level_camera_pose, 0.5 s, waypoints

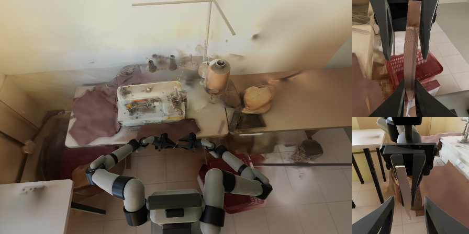R -5 1149 462, -98 17 7, 8 2 100, 36. L -41 1177 462, 93 35 -9, -9 1 -100, 11. Camera 1304, -2 87 49, 100 2 0
R499787365402517507508502600036 L490794365593535491491501400011

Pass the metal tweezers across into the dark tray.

R497787366402518508508500600036 L491794366594534491491501400000
